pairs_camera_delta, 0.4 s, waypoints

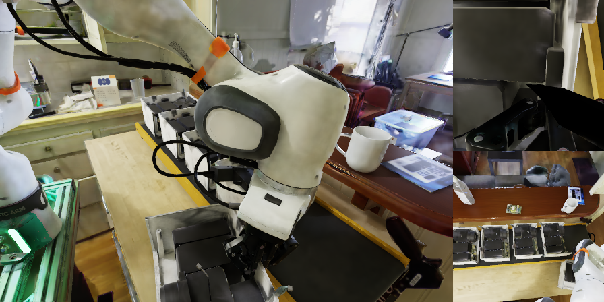R 43 216 428, -19 88 44, 93 2 36, 8. Camera 496, 3 -87 -49

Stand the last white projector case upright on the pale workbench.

position x=-5 y=+19 z=+12 rotation rx=+0.0 ry=+1.2 rz=-0.3 grip=-8
